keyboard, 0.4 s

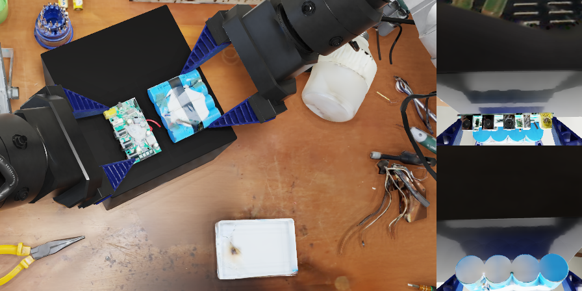R 136 673 219, -51 81 -28, 49 0 -87, 72. L 30 674 162, 59 74 32, -48 0 88, 68. Camera 850, 22 95 22, 97 -23 0

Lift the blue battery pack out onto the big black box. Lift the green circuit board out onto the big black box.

R> a10 f13 w10 x21 L> a10 f13 w9 x18
